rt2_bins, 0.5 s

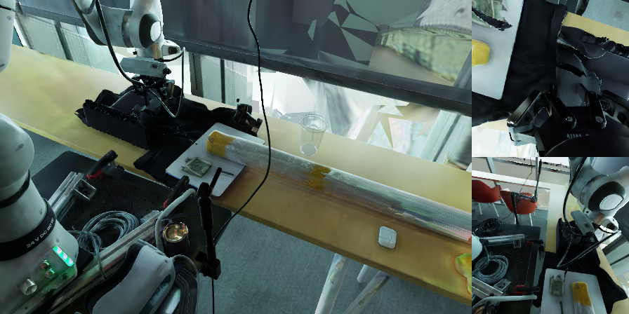R 565 136 121, -11 0 -99, -29 96 3, 53. Camera -152 -544 745, 66 34 -67, 47 -89 0

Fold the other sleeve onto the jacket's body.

0 130 128 161 128 126 127 99
